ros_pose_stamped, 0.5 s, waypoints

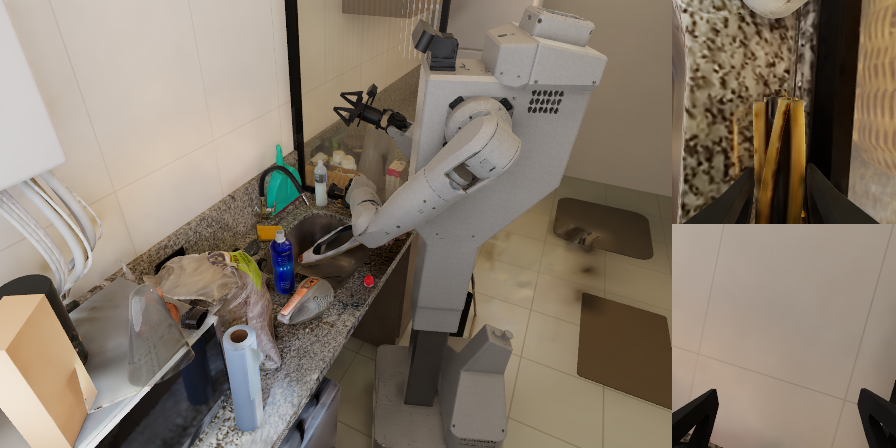R 375 -320 769, 94 -8 33, -16 -96 22, 89. L 348 -457 270, 21 -59 -78, -28 -80 53, 33. Camera 261 1120 1244, 7 -82 -56, -100 -9 0
right_pose: {position: {x: 0.3747, y: -0.3197, z: 0.7692}, orientation: {x: 0.575, y: 0.042, z: 0.806, w: 0.132}}
right_gripper: {position: 0.0888}
left_pose: {position: {x: 0.3483, y: -0.4573, z: 0.2702}, orientation: {x: 0.938, y: -0.102, z: 0.144, w: 0.297}}
left_gripper: {position: 0.0327}

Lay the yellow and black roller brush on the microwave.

right_pose: {position: {x: 0.3748, y: -0.3194, z: 0.7694}, orientation: {x: 0.575, y: 0.043, z: 0.806, w: 0.132}}
right_gripper: {position: 0.0896}
left_pose: {position: {x: 0.3513, y: -0.4547, z: 0.3094}, orientation: {x: 0.938, y: -0.102, z: 0.144, w: 0.299}}
left_gripper: {position: 0.0000}
